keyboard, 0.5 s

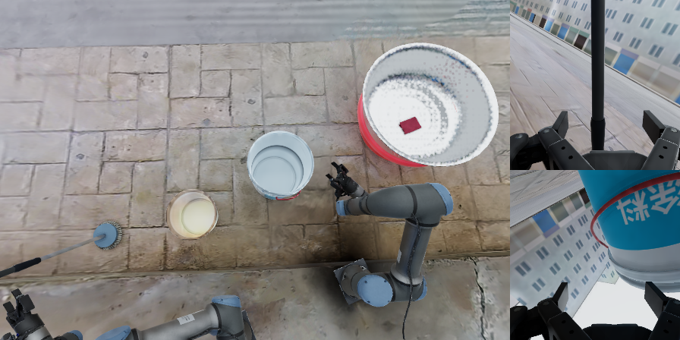R 387 1335 318, -76 -27 59, -46 -42 -78, 88. L -939 1090 -244, -67 0 74, 65 -47 59, 88. Camera 1555, 0 97 23, 100 0 0

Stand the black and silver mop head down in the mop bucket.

L> a20 w19
